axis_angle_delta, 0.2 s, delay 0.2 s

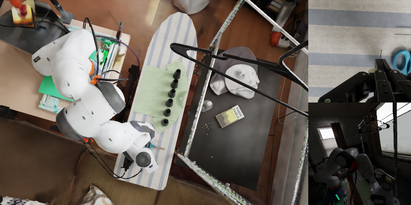R 422 -321 155, 0 -1 -100, -7 100 -1, 1. Camera 435 -202 1425, -5 15 -99, 95 30 0

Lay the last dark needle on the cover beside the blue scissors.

position: -0.1 -0.3 -0.7; rotation: 0.92 0.12 -0.38 0.7; gripper: 0.0
